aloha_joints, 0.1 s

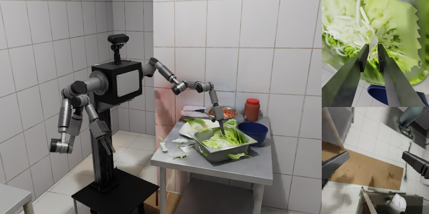R joints 118 -58 -72 -141 44 132 -19, 402 -414 118, 59 -4 -80, 46 -80 38, 92. L joints -153 -101 126 -42 -20 77 114, 774 194 92, 40 -11 -91, -49 82 -31, 15. Torso joints 651. Base. Camera 1373 -1349 851, -54 77 -34, 82 57 0
[-2.665, -1.764, 2.207, -0.732, -0.354, 1.341, 1.981, 0.16, 2.058, -1.007, -1.262, -2.466, 0.776, 2.309, -0.327, 1.00, 0.651, 0.000, 0.000, 0.000]

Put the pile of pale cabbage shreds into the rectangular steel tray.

[-2.657, -1.767, 2.210, -0.714, -0.348, 1.313, 1.981, 0.13, 2.058, -1.007, -1.262, -2.466, 0.776, 2.309, -0.327, 1.00, 0.651, 0.000, 0.000, 0.000]
